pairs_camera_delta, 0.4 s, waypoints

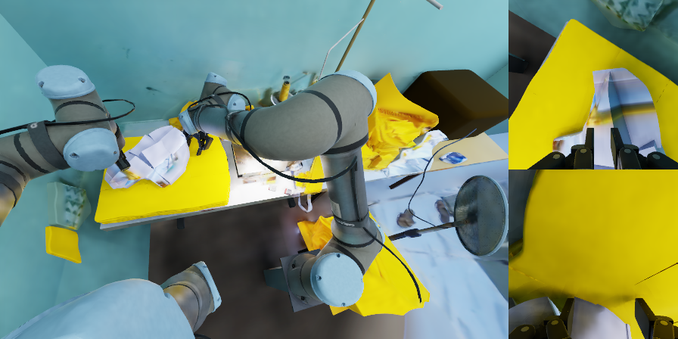R -271 -87 808, -42 79 45, 81 55 -22, 64. L -428 -16 595, -28 47 84, -65 -74 19, 20. Camera 740, 10 -49 -86

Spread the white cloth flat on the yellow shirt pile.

R: position x=+0 y=+0 z=+0 rotation rx=+0.0 ry=+0.0 rz=-0.1 grip=-1 | L: position x=-8 y=-24 z=+3 rotation rx=-0.5 ry=+3.0 rz=-8.2 grip=-1
